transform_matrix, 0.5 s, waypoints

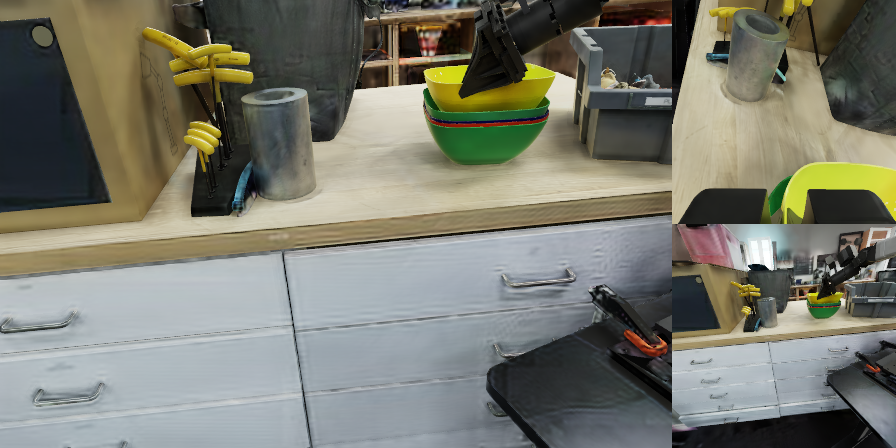R 397 119 139, 60 64 -48, 80 -49 34, 2. Camera -184 577 316, 82 -32 -48, -40 -91 -7
matrix: 0.021 0.801 0.598 0.397 0.585 -0.494 0.643 0.119 0.811 0.337 -0.479 0.139; gripper: 0.002

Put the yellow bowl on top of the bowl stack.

matrix: -0.013 0.791 0.612 0.401 0.568 -0.498 0.655 0.118 0.823 0.356 -0.443 0.129; gripper: 0.000
